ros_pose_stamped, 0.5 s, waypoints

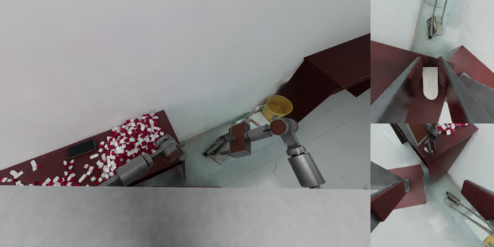R 388 -183 198, 9 56 -82, 99 -17 -1, 84. L 424 33 32, 23 -26 -94, -74 -67 0, 22. Base. Camera 63 -1 974, 51 1 -86, 1 -100 -1
right_pose: {position: {x: 0.3884, y: -0.1827, z: 0.1983}, orientation: {x: -0.729, y: -0.615, z: -0.226, w: 0.196}}
right_gripper: {position: 0.0840}
left_pose: {position: {x: 0.4238, y: 0.0329, z: 0.0323}, orientation: {x: 0.899, y: -0.401, z: 0.161, w: 0.071}}
left_gripper: {position: 0.0220}
base: {forward: 0.0000, left: 0.0000, turn_left: 0.000}

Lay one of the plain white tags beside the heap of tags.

right_pose: {position: {x: 0.3884, y: -0.1829, z: 0.1983}, orientation: {x: -0.729, y: -0.616, z: -0.227, w: 0.196}}
left_pose: {position: {x: 0.4228, y: 0.0359, z: 0.0206}, orientation: {x: 0.898, y: -0.403, z: 0.161, w: 0.070}}
left_gripper: {position: 0.0198}
